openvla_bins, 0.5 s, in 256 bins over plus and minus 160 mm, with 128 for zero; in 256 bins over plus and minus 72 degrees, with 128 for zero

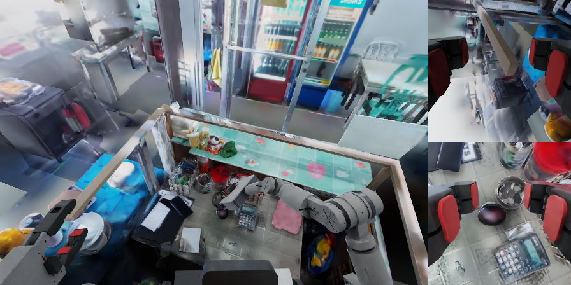R 46 306 1210, -35 32 88, 65 -59 48, 86. L -468 257 726, -5 -41 91, 0 91 41, 106. Camera 1241, 1 -70 -71

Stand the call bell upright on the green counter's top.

139 177 139 105 142 122 255 128 128 128 128 128 128 255
